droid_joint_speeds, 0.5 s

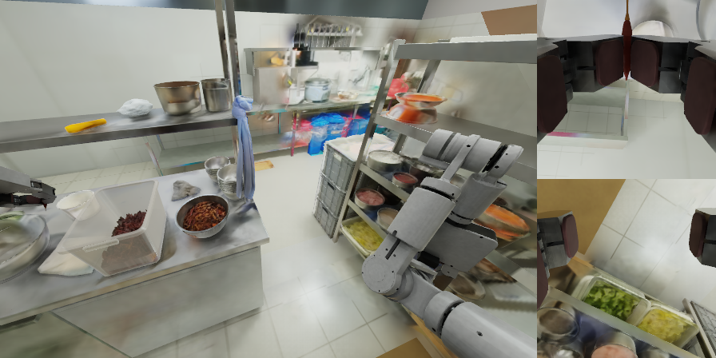R joints 153 -106 -63 -98 121 -142 -12, 360 -452 60, 1 -1 -100, 66 75 0, 101. L joints -13 5 138 91 -73 -109 -20, 541 798 252, 59 24 -77, -40 92 -1, 13. Torso joints 265. Base. Camera 54 -1 683, 82 1 -58, 0 -100 -1

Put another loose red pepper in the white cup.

[0.00, 0.00, 0.00, 0.00, 0.00, 0.00, 0.00, 0.00, 0.05, -0.03, -0.05, 0.02, 0.03, 0.03, 0.02, 0.87, 0.000, 0.000, 0.000, 0.000]
